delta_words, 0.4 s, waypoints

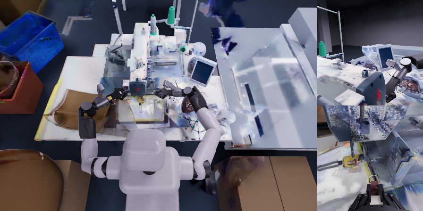R 5 1146 687, -85 47 24, 26 -2 97, 15. L -193 977 608, 82 9 57, 57 0 -82, 19. Camera 1208, 1 89 45, 100 -1 0

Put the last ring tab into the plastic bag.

R right 126 up 19 near 23 tipnear 2 cw 19 tipright 5 close 15 L right 0 open 1
